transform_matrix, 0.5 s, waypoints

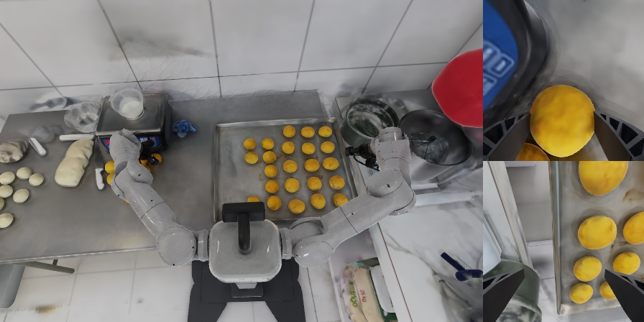R 451 -544 134, 34 14 -93, -1 99 15, 89. L 525 475 19, 20 -19 -96, -72 -70 -1, 70. Camera -164 -6 1200, 49 1 -87, -3 -100 -2
right matrix: -0.941 -0.015 0.337 0.451 0.036 0.989 0.144 -0.544 -0.335 0.148 -0.930 0.134; gripper: 0.089
left matrix: 0.669 -0.717 0.196 0.525 -0.691 -0.697 -0.192 0.475 0.274 -0.007 -0.962 0.019; gripper: 0.070

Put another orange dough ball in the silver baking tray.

right matrix: -0.941 -0.015 0.337 0.451 0.036 0.989 0.144 -0.544 -0.335 0.148 -0.931 0.134
left matrix: 0.668 -0.717 0.197 0.523 -0.691 -0.697 -0.192 0.464 0.276 -0.008 -0.961 0.079; gripper: 0.067
